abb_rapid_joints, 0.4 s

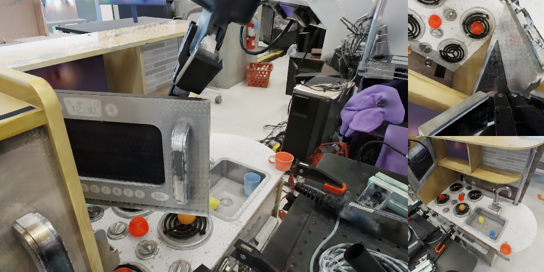R joints 33 -17 -15 -158 18 163 -41, 446 167 392, 30 28 -91, -69 72 -1, 0. Camera 223 405 524, 53 -70 -48, -80 -61 0
MoveAbsJ [33.5,-17.4,-14.6,-157.6,18.2,163.4,-41.2], vmax, fine, tool0;
g_MoveTo 0.0;

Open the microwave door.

MoveAbsJ [31.6,-17.2,-11.1,-156.6,14.7,160.4,-36.3], vmax, fine, tool0;
